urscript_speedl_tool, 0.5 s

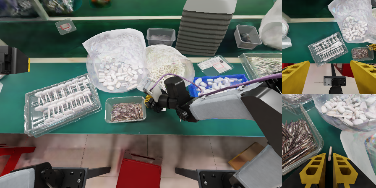R 20 534 263, -71 60 38, 47 0 88, 11. L -359 244 222, 0 89 45, 100 1 -1, 93. Camera 546, -1 88 48, 100 2 0

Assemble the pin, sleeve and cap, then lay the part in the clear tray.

speedl(in_tool([0.000, 0.000, 0.000, 0.01, 0.01, 0.00]), a=5) # right
rq_move(255) # right
speedl(in_tool([0.000, 0.000, 0.000, 0.00, 0.00, 0.00]), a=5) # left
rq_move(0) # left
